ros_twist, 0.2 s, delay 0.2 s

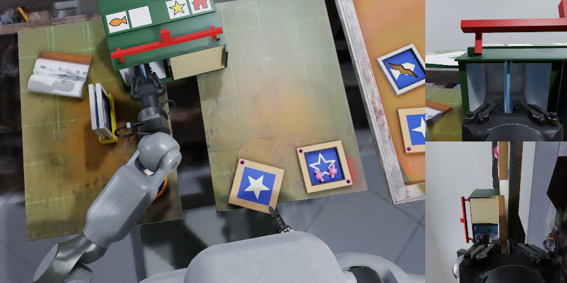R 185 -160 9, 94 34 0, 0 1 -100, 14. L 627 104 67, 97 8 -22, 8 -100 0, 15. Camera 112 5 1153, 24 -4 -97, -18 -98 0

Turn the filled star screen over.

right_twist: {linear: {x: 0.000, y: 0.000, z: 0.000}, angular: {x: -0.01, y: 0.01, z: -0.01}}
right_gripper: {position: 0.037}
left_twist: {linear: {x: 0.000, y: 0.000, z: 0.000}, angular: {x: 0.00, y: 0.00, z: 0.00}}
left_gripper: {position: 0.016}
